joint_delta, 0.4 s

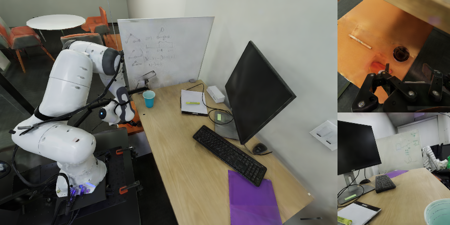R joints 56 49 5 -127 -147 145 -14, 253 416 -113, 50 34 -80, 60 -80 3, 82. Camera 250 -332 800, 26 62 -74, 94 -32 7

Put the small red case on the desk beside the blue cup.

R522641503684391625400501
